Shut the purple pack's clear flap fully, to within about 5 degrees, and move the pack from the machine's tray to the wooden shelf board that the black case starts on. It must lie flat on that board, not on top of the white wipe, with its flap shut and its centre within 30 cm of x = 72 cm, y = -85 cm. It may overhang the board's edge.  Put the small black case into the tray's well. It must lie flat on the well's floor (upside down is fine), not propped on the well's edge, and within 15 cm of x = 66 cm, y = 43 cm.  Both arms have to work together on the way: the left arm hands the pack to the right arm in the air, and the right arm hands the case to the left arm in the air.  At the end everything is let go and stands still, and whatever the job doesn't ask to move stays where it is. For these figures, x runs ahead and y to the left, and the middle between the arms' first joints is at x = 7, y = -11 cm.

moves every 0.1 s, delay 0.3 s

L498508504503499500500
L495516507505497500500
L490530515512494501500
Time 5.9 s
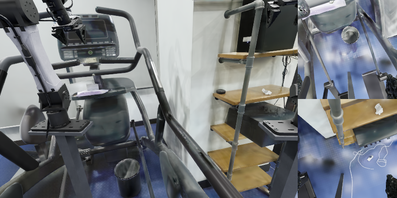C520 R633488408508587549599499486094 L412490436505588547599500489094

L485535523520491501500
L480537530526489502500
L478532538530487502500
L476527544532487503500
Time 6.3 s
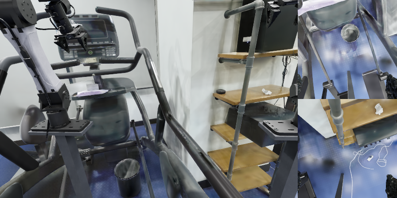C520 R633488408508587549599499486094 L412501437505588546599500490094

L476524546533487503500
L476518545533487503500
L476514544533487503500
L476507542532487503500
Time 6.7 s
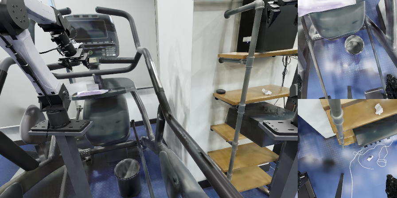C520 R633488408508587549599499486094 L408522441500580560600501499094

L476506541531487503500
L477507539529488503500
L477506535528489503500
L478499532527489503500
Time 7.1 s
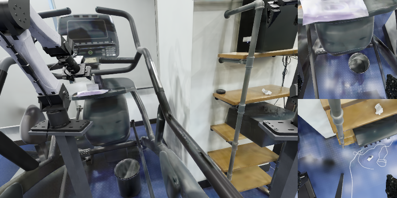C520 R633488408508587549599499486094 L403539450492566575600502509094

L479492531526490503500
L482483527524491502500
L484480522521492502500
L487477516517494502500
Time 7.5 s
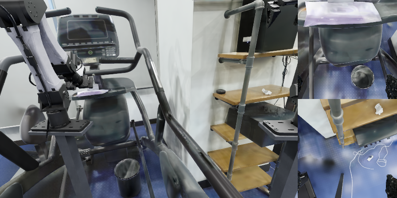C520 R633488408508587549599499486094 L400551455485556582599502516094

L489480511513495501500
L491483507509496500500
L491489504506496500500
L492492502504496500500
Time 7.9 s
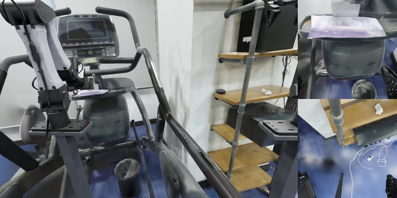C520 R633488408508587549599499486094 L398549460482545588598501519094

L492493502504496500500
L493494502503496500500
L495496501502497500500
L497499500
